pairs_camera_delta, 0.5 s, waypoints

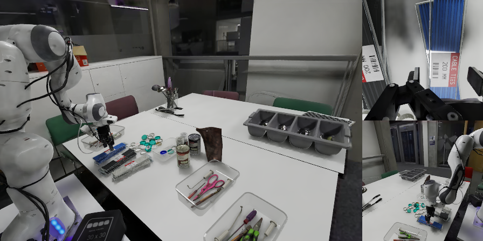R -442 169 1078, 8 91 40, -77 -20 60, 70. Camera 627, -7 -91 -41

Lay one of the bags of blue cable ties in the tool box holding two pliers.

position x=+0 y=+16 z=+11 rotation rx=+0.6 ry=+0.3 rz=+0.4 grip=+1
